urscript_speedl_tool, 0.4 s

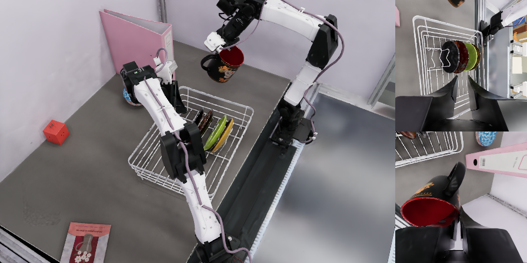R 82 776 1021, -52 85 3, -70 -45 55, 6. L -52 804 750, 64 58 51, 77 -46 -44, 26. Camera 1031, 0 78 63, 100 0 0

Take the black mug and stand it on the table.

speedl(in_tool([-0.074, -0.063, 0.098, 0.45, -0.23, 0.25]), a=5) # right
rq_move(255) # right
speedl(in_tool([0.008, -0.010, 0.050, 0.00, -0.14, 0.40]), a=5) # left
rq_move(180) # left
